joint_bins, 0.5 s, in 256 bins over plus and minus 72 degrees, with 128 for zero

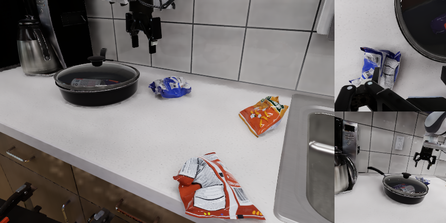R joints 18 22 -20 -104 10 126 20, 648 0 152, 3 2 -100, 48 88 3, 87. Camera -10 -328 323, 82 31 -47, 35 -94 -1

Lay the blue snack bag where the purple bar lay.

121 137 126 137 133 126 138 255
